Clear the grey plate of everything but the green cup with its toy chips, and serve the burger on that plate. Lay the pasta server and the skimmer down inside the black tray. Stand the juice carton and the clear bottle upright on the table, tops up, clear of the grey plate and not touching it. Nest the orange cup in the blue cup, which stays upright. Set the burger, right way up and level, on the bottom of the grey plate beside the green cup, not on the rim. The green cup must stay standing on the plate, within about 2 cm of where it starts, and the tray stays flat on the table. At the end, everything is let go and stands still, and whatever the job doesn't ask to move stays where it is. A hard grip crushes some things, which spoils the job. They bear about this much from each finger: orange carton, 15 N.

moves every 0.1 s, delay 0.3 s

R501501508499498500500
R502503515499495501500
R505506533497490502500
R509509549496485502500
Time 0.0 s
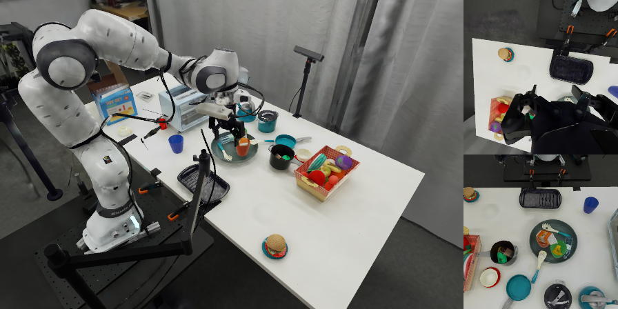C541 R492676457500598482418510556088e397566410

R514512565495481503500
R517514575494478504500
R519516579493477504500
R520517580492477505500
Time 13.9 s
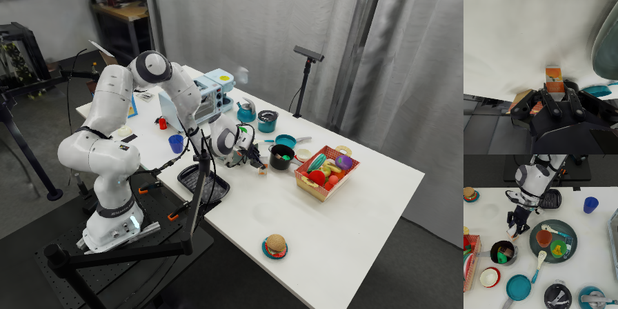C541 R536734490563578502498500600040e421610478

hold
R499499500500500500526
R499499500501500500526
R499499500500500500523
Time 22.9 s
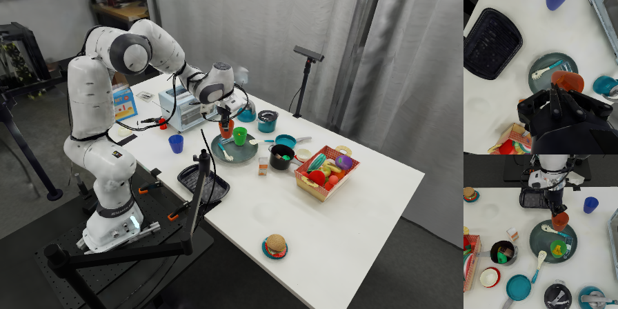C541 R487704520501599516503484599004e416575440

R418502501500480499497
R419504502500479499497
R424505502500480499497
R430505503500482499497
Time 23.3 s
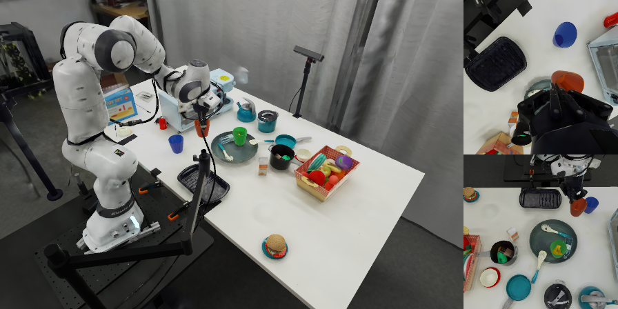C541 R459704522497599513482486597004e407571433

R447504503500486499497
R461503503500489499497
R480502502500494499497
R493501502
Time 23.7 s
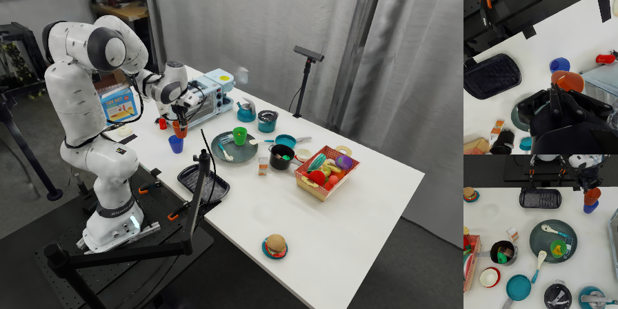C541 R434706522494599512462487592004e402569429

R501500502
R503499503
R503499503
R503499503
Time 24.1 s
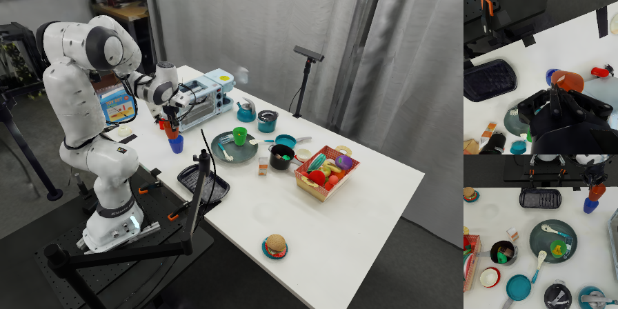C541 R426706522493599511456487589004e400568428

R502499503
R502499502
R501499502
R500499503
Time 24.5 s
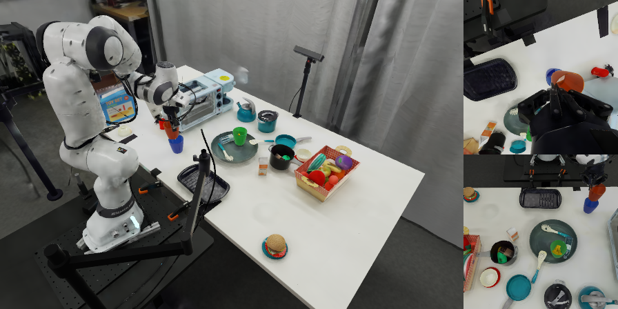C541 R427706523494599511455487588004e400568428

R500500503
R500500502
hold
hold
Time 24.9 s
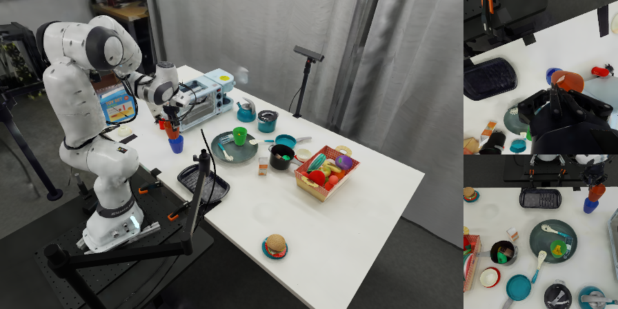C541 R427706523494599511455487588004e400568428

hold
hold
R503510502
R506519503
R506534504
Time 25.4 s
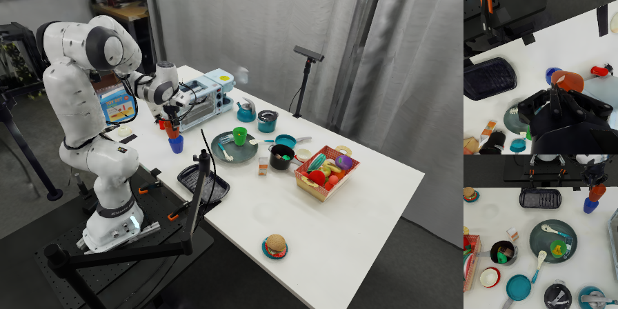C541 R427706523494599512455487589004e400569429

R505547504499499500497
R503547504
R501543504
R500532505
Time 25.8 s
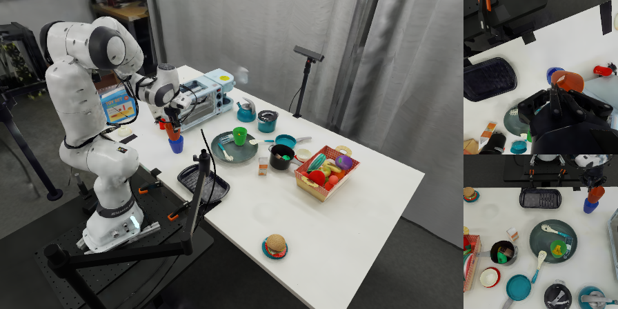C541 R428710523495599511456488589004e401570432

R499523506
R498513506
R497506505
R497503505
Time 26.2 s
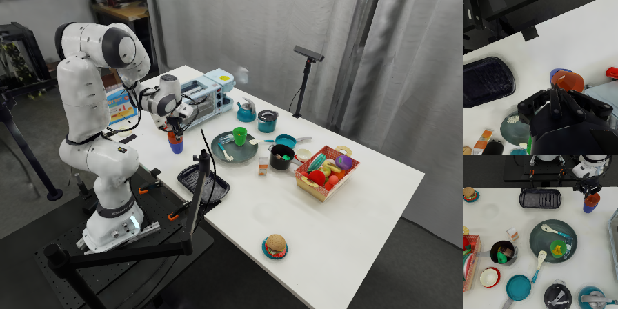C541 R429723522495599509456490589004e404573442

R497502504
R496502503
R496502503
R497502502
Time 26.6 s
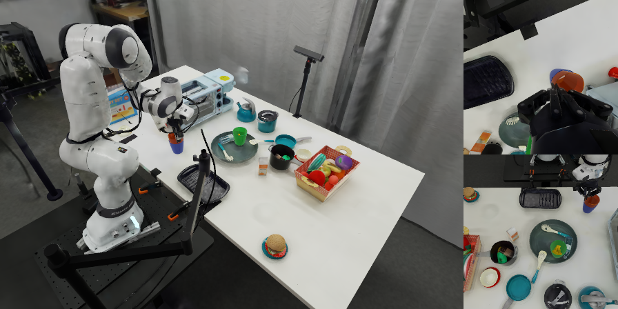C541 R430724523495599509456490589004e405574444

R499502501
hold
hold
hold
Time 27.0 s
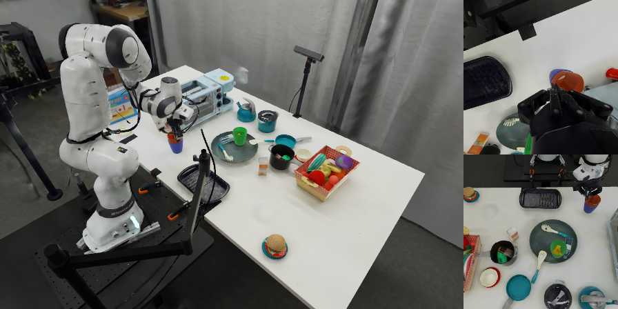C541 R428724524494599510455488589004e404574444

hold
hold
hold
hold
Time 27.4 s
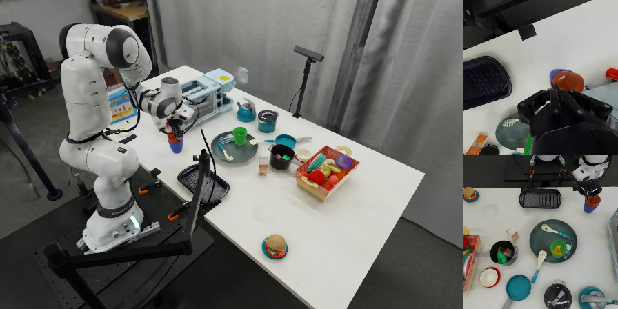C541 R429724524494599511455488588004e405574444

R500500500500500500525
R500500500500500500525
R500500500500500500523
R500499500500500500513
